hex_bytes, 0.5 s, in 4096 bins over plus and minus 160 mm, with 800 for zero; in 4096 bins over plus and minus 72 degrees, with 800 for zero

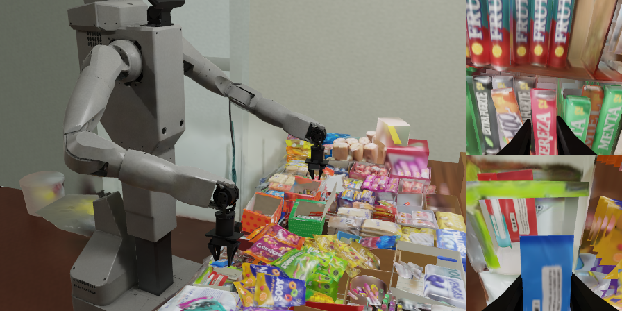R -30 814 1276, -4 98 -19, 93 -3 -37, 37. L 371 844 1986, -1 100 -9, -96 1 27, 22. Base. Camera 933, 0 34 94, 100 0 0

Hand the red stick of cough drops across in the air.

8248388F97AF7CA7DBA3C8027FC80A7FF801801DE9800800800
